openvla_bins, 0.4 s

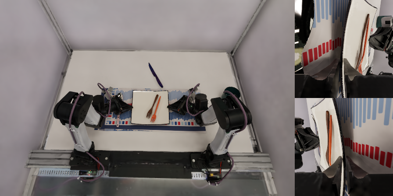R 131 49 1023, -73 -29 61, 45 48 76, 7. L -100 51 1025, 76 -27 59, 44 -46 -77, 6. Camera 942, 0 -49 -87

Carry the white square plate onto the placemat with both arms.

128 128 129 126 128 129 60 128 128 128 129 128 127 58
